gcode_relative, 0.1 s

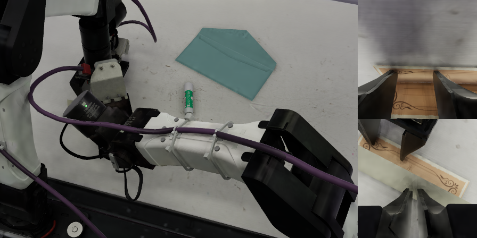R 227 216 46, 70 39 -60, 49 -87 1, 5. L 277 285 14, -21 1 -98, 5 -100 -2, 46. Camera -120 -10 702, 50 13 -86, 26 -97 0

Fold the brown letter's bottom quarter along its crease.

T1 G91 G1 X0.4 Y-0.3 Z-0.4 A0.0 B0.0 C0.0 S4.7
T2 G91 G1 X0.0 Y0.0 Z0.0 A0.0 B0.0 C0.0 S45.6
